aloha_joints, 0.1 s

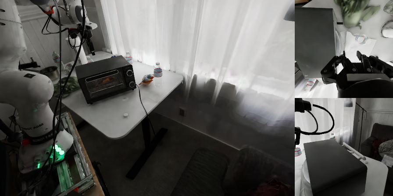R joints 45 23 8 -100 -6 124 65, 401 526 248, 2 2 -100, 14 99 3, 50. Camera 145 -581 632, 42 66 -63, 81 -58 -6
[0.793, 0.398, 0.147, -1.749, -0.105, 2.171, 1.137, 0.57]

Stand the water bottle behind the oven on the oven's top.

[0.847, 0.526, 0.156, -1.551, -0.116, 2.083, 1.190, 0.57]
